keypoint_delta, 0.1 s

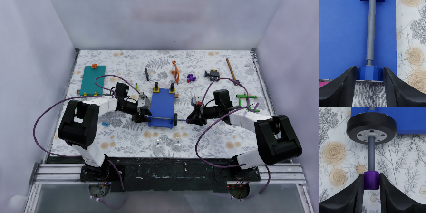R 136 872 435, -90 42 9, 11 2 99, 17. L -57 881 454, 90 43 -7, -7 -1 -100, 31. Camera 937, -1 86 50, 100 1 0

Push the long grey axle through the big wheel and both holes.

R497501502500499516496497482 L500500500502500530498500470
